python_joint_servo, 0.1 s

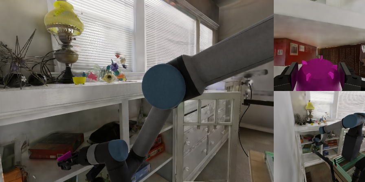R joints -170 25 38 -224 -82 177, 790 306 58, 90 29 -33, -31 95 -1, 51. Camera 193 554 421, 61 -79 -11, -79 -61 -2
arm.servo_j([-2.970, 0.431, 0.666, -3.901, -1.436, 3.087])
arm.gripper.move(0.051)

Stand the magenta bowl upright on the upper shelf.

arm.servo_j([-2.970, 0.479, 0.568, -3.852, -1.436, 3.086])
arm.gripper.move(0.011)
